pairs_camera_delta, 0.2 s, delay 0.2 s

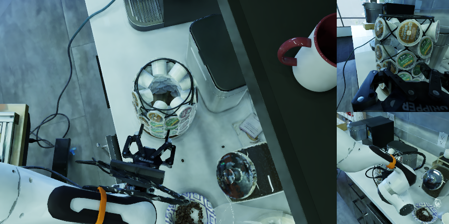R -37 49 1006, 21 -86 46, 98 21 -6, 73. Camera 1157, 0 -27 -96

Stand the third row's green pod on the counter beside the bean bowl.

position x=+5 y=-8 z=+3 rotation rx=+0.4 ry=-0.1 rz=-0.9 grip=+1
